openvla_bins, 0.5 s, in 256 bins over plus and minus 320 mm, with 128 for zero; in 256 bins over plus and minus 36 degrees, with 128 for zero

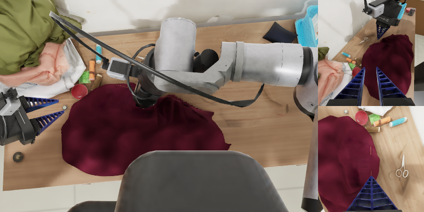R -45 -43 811, -33 14 93, 26 -94 23, 0. L -241 2 728, 76 -30 57, 51 83 -23, 29. Camera 862, -3 -25 -97

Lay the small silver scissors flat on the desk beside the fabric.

128 128 128 128 128 128 0 128 128 128 128 128 128 70
